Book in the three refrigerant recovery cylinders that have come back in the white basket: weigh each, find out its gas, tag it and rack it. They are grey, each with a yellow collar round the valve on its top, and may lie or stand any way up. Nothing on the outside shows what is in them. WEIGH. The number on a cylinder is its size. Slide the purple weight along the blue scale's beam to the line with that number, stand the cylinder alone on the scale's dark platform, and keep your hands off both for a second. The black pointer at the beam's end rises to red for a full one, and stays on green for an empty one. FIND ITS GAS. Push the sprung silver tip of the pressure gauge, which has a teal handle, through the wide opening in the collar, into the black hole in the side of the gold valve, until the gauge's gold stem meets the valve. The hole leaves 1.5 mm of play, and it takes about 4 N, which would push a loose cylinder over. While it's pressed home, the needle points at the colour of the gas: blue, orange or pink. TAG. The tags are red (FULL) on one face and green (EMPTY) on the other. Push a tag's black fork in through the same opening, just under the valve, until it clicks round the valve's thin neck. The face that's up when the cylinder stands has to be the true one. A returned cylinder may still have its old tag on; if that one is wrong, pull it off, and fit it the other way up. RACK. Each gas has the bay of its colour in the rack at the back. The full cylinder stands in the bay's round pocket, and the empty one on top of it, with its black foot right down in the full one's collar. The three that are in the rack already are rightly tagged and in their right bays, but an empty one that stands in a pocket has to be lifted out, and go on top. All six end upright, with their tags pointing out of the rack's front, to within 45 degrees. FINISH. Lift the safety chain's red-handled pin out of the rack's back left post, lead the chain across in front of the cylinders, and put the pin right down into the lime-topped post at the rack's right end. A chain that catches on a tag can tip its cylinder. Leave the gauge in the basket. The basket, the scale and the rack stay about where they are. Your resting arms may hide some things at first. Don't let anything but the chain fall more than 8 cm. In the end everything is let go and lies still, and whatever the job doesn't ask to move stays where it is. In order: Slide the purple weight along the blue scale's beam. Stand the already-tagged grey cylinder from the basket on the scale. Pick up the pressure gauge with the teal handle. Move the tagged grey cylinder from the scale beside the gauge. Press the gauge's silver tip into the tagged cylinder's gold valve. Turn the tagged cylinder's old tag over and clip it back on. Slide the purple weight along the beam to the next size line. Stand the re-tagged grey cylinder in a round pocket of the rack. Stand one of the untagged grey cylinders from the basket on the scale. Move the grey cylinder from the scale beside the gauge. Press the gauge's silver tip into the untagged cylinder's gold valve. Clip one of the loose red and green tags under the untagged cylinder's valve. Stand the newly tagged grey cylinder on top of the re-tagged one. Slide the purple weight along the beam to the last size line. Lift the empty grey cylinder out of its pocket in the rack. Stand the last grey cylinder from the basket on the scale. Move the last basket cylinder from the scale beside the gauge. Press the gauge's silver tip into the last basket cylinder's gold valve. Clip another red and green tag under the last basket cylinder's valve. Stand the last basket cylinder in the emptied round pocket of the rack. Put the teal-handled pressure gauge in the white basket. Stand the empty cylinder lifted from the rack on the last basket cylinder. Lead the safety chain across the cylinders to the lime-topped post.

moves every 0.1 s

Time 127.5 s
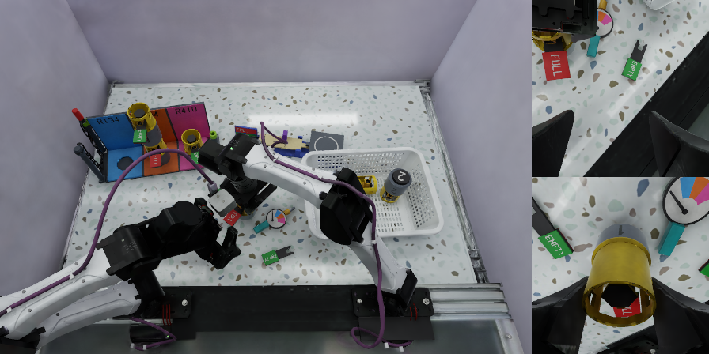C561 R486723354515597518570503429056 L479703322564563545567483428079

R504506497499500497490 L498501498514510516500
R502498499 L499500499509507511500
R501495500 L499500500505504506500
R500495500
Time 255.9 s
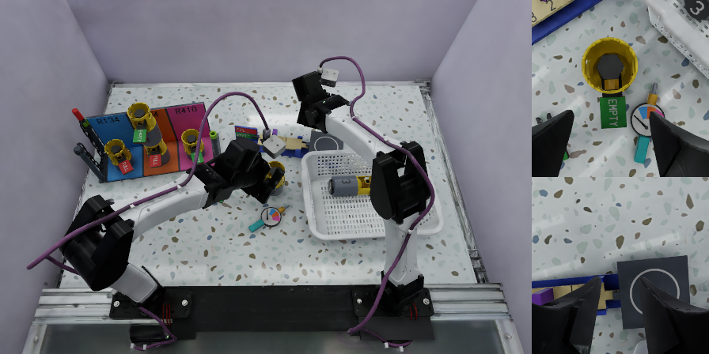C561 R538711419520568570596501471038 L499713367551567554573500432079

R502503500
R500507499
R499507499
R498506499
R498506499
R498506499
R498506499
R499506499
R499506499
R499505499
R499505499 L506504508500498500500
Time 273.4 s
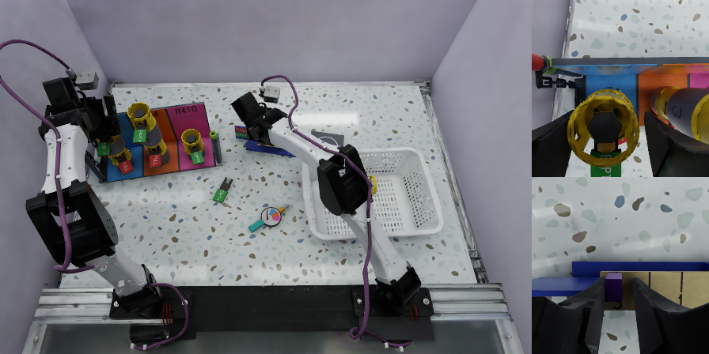C561 R501730420514570570598499481025 L392696398489569572599499516069

R500454500 L502469465
R501455500502503503500 L504479459499501500500
R503460499500507506500 L506492456498504499500
R508466494497511509505 L510505452498506498500
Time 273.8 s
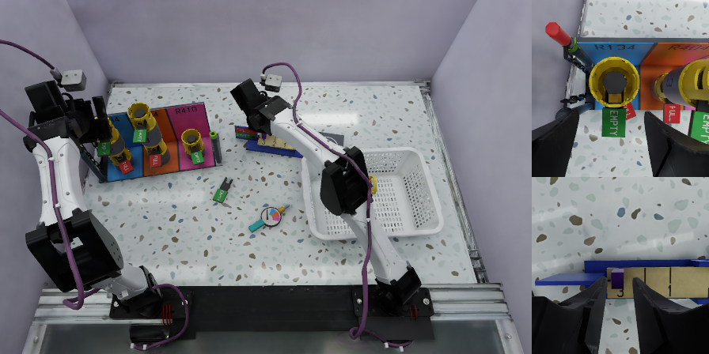C561 R501717421513570570597504478025 L392685387487565575599501517069

R513475490495513511505 L514512451497508498500
R516488486492513509500 L516511458498509498500
R517494483492511508507 L522510461499510498500
R515487483494510509507 L525511463500511498500
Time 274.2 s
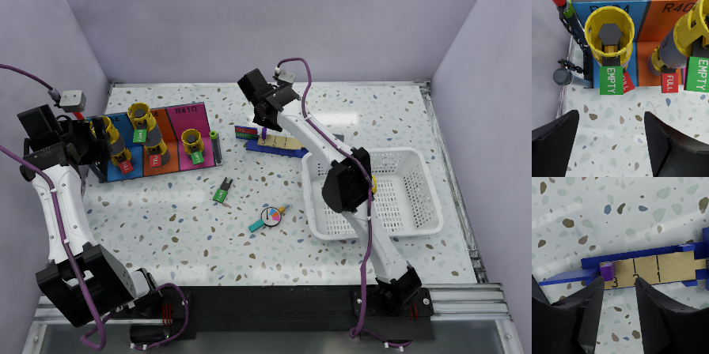C561 R506715418516576563593509465033 L396686373490564576599501512069

R515484483496510510505 L529516461500511498500
R511478486499507508500 L523514472499509498500
R510469489501507509507 L527514477499509498500
R510466490503506509507 L531516481499510498500
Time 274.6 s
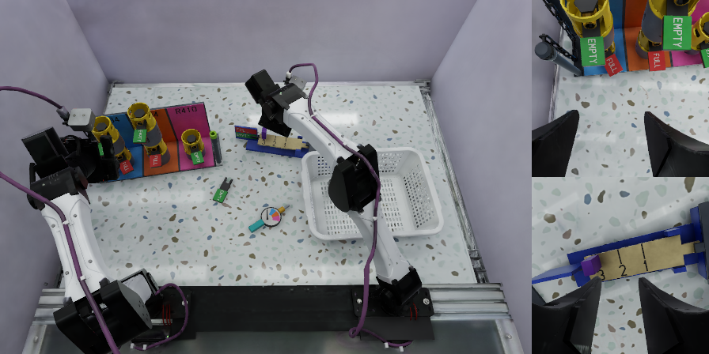C561 R510715414516581557589512457039 L402687364494561579600502507069

R513471487501507509505 L538523477499511497500
R511476488501505507500 L532518482499509497500
R511475491502506508507 L536516489500510497500
R512477489502506508507 L539519496500510497500
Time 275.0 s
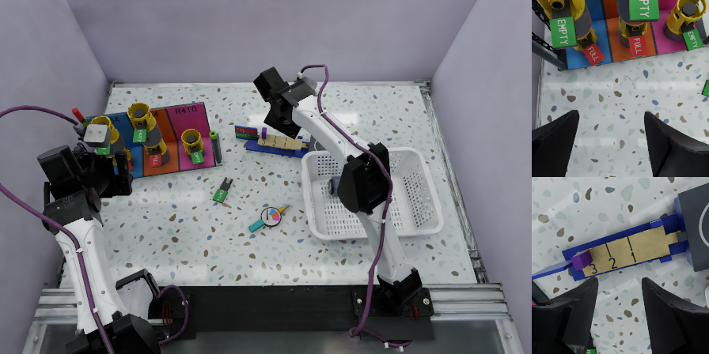C561 R515713411516583553586515451046 L412690357500558581600502498069

R515478486501507509505 L546526498499510497500
R510476492503505508500 L532519500499506498500
R510474493504506509507 L525513510501502499500
R512475492504506510507 L523513520502501499500
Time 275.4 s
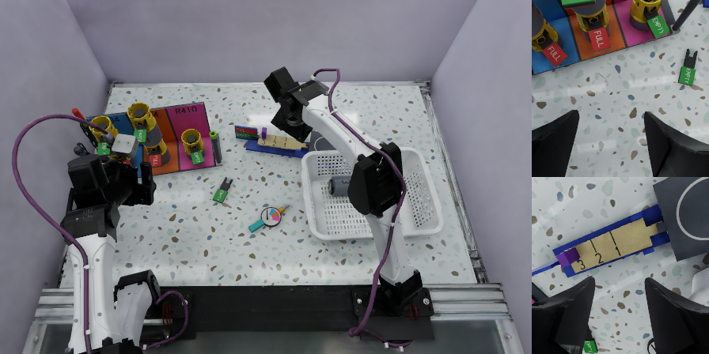C561 R520712407516586549581517444052 L424695356510557581599501487069

R517479485502507510505 L530520526502502499500
R523478483502509511507 L531522532
R526476482502510513507 L525518539502498499500
R527477480502511514506 L521516545502496499500
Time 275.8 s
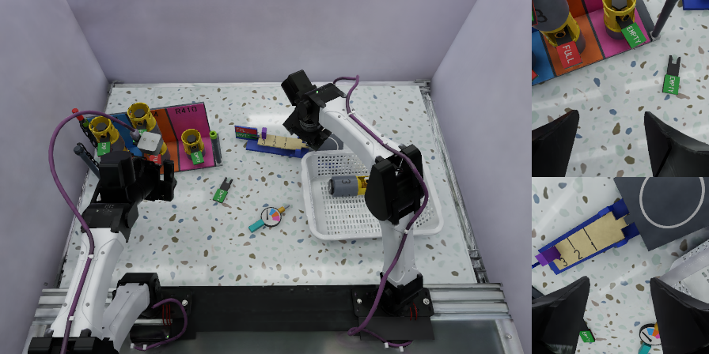C561 R529710400514589543574519436061 L435700363516557581598501480069

R517480487503508511500 L513512536502495499500
R517483486503508511507 L511512537502495499500
R519487484502508511507 L510509540503495499500
R527491476499510512505 L514512547502497500500
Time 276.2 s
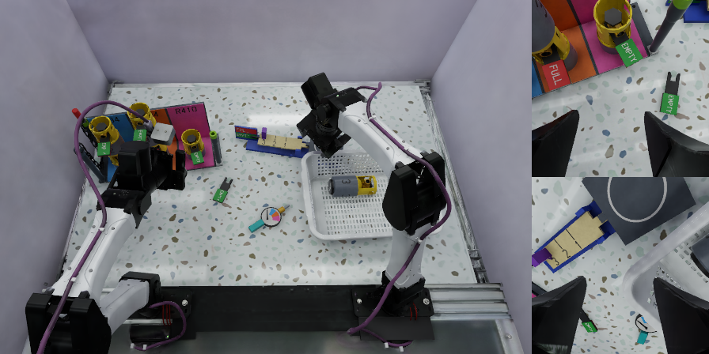C561 R537709394511592539565523428068 L440706372515558580598500482069

R521487484501508510500 L512510539
R521485485502508511507 L510502543504497499500
R520489482502508512507 L509494549507497499500
R525496476499509512505 L510496555507498499500
